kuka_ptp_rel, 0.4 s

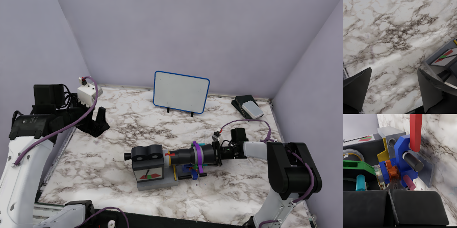R joints 5 108 50 -15 -69 17, 270 -118 71, 1 94 -35, -1 -35 -94, 0. L joints 10 63 73 -51 28 22, 288 290 286, 73 -33 -60, -42 -91 -1, 82. Camera -77 5 810, 63 4 -78, 9 -100 3

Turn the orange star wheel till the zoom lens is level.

R: PTP_REL {A1 0.28, A2 -3.06, A3 -4.04, A4 1.64, A5 0.37, A6 0.38}
L: GRIP(81.2)
